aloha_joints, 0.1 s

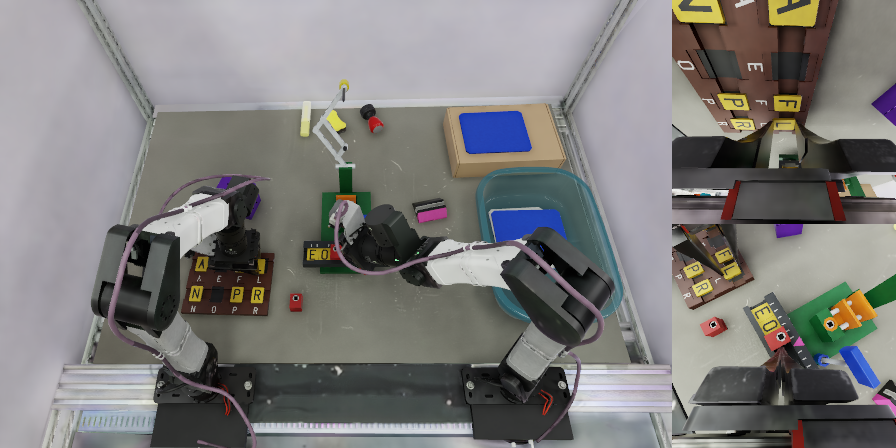R joints 48 95 44 16 -9 -8, 267 23 62, 41 70 -58, 86 -51 0, 0. L joints -13 95 55 -52 -8 -104, 259 232 27, -1 13 -99, 100 2 -1, 35. Camera -167 8 959, 49 4 -87, 1 -100 -4
[-0.235, 1.650, 0.960, -0.914, -0.133, -1.822, 0.39, 0.833, 1.658, 0.767, 0.276, -0.153, -0.133, 0.00]

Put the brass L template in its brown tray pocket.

[-0.255, 1.656, 0.958, -0.892, -0.133, -1.845, 0.27, 0.833, 1.658, 0.767, 0.276, -0.153, -0.133, 0.00]
